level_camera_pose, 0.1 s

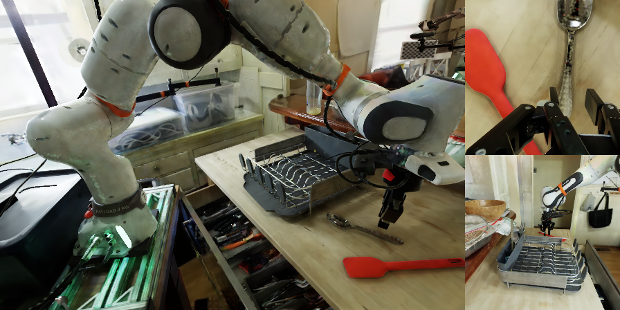R 334 440 450, -12 99 8, 54 0 84, 32. Camera 503, -5 43 90, 99 12 0
R584610363488599508554500584032

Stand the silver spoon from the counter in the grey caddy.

R585613362485598509554500584032
